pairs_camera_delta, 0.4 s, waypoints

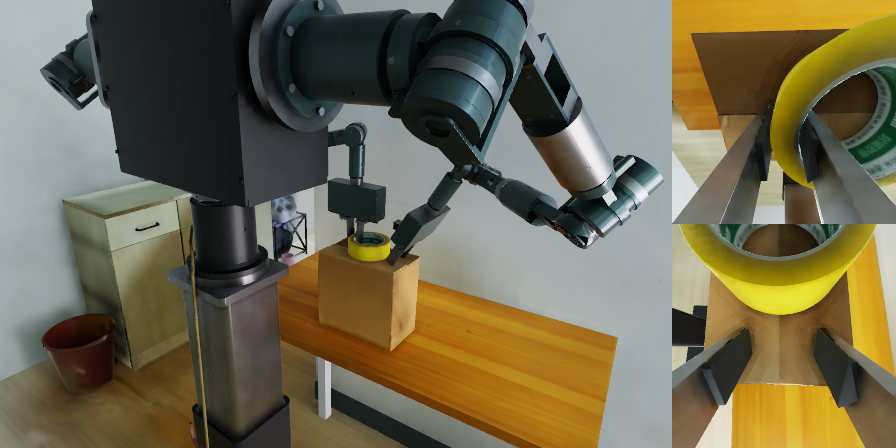R 154 79 1094, -40 71 58, 60 -27 75, 50. L 50 42 1162, -1 94 34, 79 21 -57, 18. Base. Camera 685, 0 -94 -34

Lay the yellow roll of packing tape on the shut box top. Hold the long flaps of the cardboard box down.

R: position x=+1 y=-3 z=-1 rotation rx=+0.0 ry=-0.1 rz=+0.1 grip=+1 | L: position x=+0 y=+0 z=+0 grip=+28 | base forward=+0 left=+0 turn_left=+0.0
